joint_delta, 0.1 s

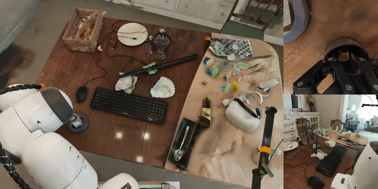R joints 38 37 3 -125 -28 172 35, 407 404 17, 14 9 -99, -54 84 0, 32. Camera 52 -120 1071, 45 0 -89, 1 -100 0

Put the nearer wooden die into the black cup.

R489470513482503487494501
